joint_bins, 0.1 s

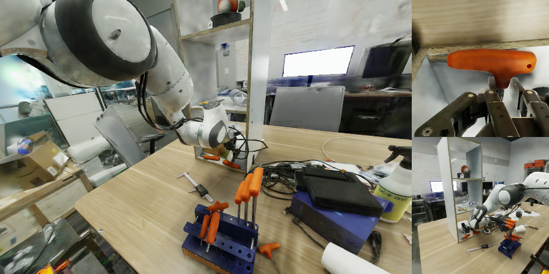R joints 3 66 -4 -79 -1 168 8, 797 3 40, 38 -4 -92, 9 100 -1, 19. Camera 203 -278 479, 73 53 -42, 55 -83 -8

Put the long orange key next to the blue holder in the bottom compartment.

128 128 128 128 128 128 128 0
